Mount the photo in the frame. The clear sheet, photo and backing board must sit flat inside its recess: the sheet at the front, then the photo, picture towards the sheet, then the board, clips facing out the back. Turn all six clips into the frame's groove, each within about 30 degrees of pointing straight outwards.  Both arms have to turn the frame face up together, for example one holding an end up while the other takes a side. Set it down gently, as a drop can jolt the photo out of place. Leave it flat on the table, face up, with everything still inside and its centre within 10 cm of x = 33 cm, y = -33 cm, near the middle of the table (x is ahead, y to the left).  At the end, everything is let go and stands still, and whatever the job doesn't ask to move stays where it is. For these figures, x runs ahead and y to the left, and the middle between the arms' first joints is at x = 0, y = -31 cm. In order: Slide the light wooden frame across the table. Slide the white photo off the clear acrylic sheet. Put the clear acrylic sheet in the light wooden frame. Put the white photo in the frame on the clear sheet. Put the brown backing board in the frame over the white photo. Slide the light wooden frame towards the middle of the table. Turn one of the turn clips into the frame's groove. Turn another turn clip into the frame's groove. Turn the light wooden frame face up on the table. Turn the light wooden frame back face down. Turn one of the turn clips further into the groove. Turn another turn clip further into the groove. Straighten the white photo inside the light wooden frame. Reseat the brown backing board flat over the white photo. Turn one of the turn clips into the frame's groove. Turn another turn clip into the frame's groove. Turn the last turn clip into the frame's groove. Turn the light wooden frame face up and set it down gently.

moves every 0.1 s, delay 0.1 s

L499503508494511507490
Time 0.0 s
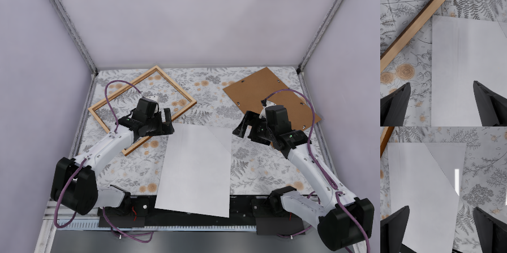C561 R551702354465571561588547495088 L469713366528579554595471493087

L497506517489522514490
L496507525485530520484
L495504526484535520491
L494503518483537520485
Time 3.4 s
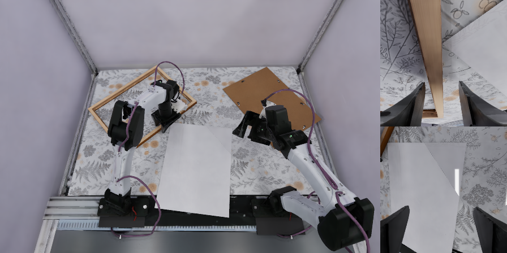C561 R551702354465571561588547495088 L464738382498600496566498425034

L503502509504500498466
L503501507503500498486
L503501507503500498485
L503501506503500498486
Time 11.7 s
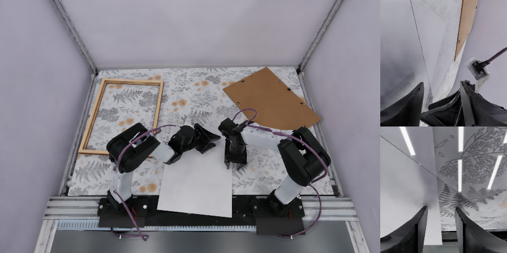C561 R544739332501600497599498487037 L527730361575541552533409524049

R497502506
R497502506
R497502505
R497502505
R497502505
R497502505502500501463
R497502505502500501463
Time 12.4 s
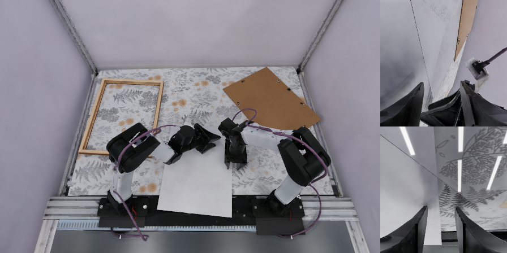C561 R543739332499600497599501488018 L527730361575541552533409525049

R501502505502500499475
R506500504502501497492
R506500504502501497492
R506499504502501497492
R505490504502501497492 L501502501
R504481504502501497492 L502503502
R503473504502501497492 L504504503
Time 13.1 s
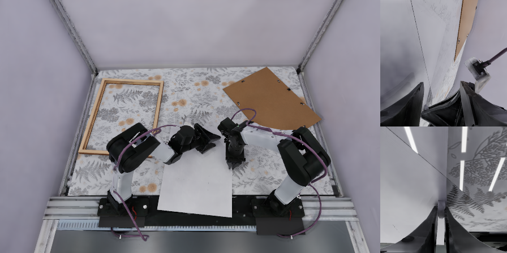C561 R542739333498600497599502489009 L527730361575541552533409525049

R501464505502501498492 L505504504
R499457504 L506502505
R498454503 L507502505
R499462501 L506500504
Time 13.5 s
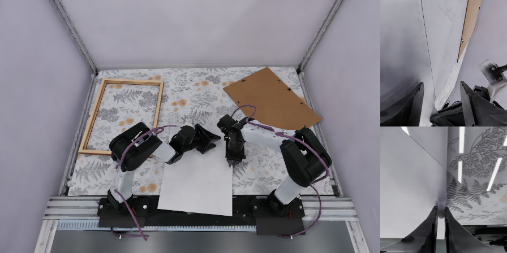C561 R542733334499600498599500489009 L528732362574543552534410526049

R501471498 L505498503
R501478497 L502500501
R501480497
R501480497
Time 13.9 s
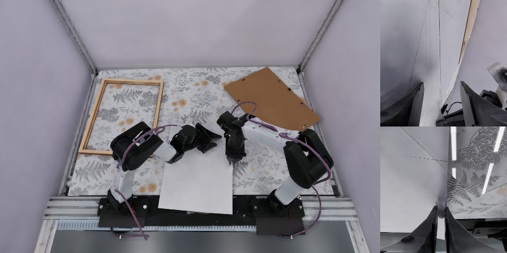C561 R542731335500600498599500489009 L528732362575542552533409525049

R501480497
R501482497
R501488496 L500503499
R502495496 L499506498
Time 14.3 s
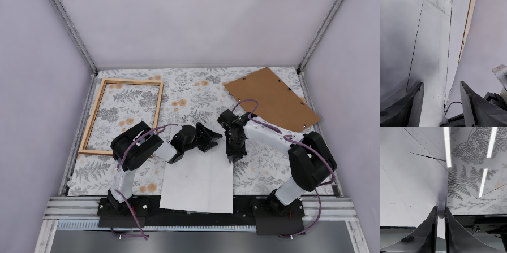C561 R541726335499600501599501489009 L529730363576539553531408524049

R502500496 L498508498
R502501496 L497508498
R502501497 L497508498
R502501497 L497508498
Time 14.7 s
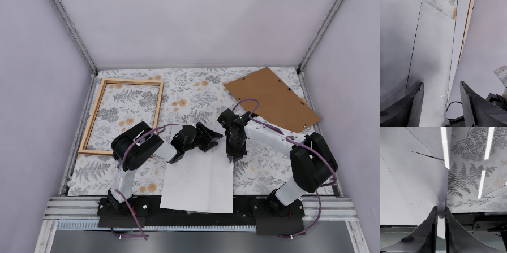C561 R542726335499600500599501488009 L530730363576539552531408524049

R502501497 L497507498
R501501497 L497507498
R502501497 L497507498
R501501497 L497507498
R501501497 L497507498
R501501497 L497506498
R501501497 L497506499
R501501498 L497506499
R501501498 L498506499
R501501498 L498505498
R501501498 L499505498
R501501498 L498504499
R501501498 L498504499
R501501498 L499504499
R501501498 L499503498
R501501498 L499503498
R501501498 L499503499
R501501498 L499503499
R501501498 L499502499
R501500498 L499502499
R501500499 L499502499
L499502499
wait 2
L505496505502501497500
L510491511504501495500
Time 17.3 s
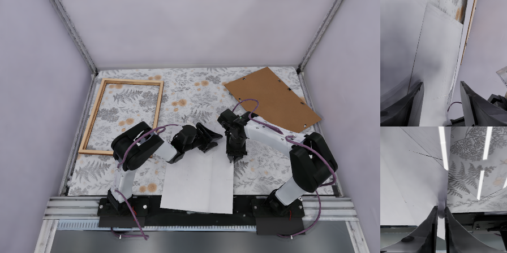C561 R542726335500600500599500488009 L529731363575540552532408524049

L517488516506501492492
L523484520508501490492
R498499499 L527483525509500489489
R494499500500499503492 L530479529510498488495
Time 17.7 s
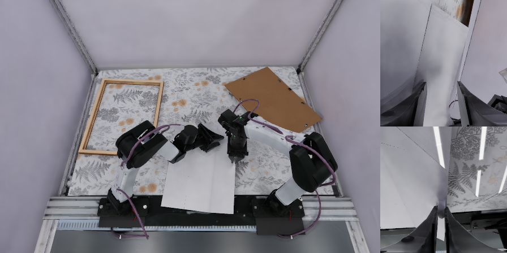C561 R544726334505600500599495486009 L533732364578536550529407522038

R490499500500498505492 L523480525508497490500
R488500501501498506492 L517479519507497491500
R487500501501498507492 L508476513506497492490
R488500502501498506492 L506472511506497491490
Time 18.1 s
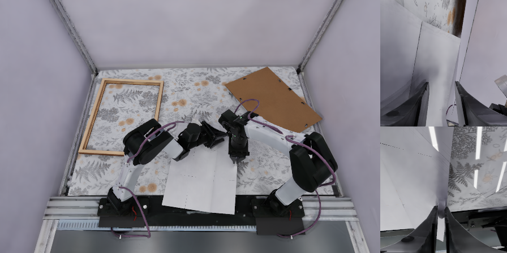C561 R545726334506600499599494486009 L536732367579532552526405519032

R488500502501498506492 L506471511507497489480
R490500503502498505492 L506467510509498487487
R492500504502498504492 L507466510510498486479
R496501506504499502492 L508463509511499484488
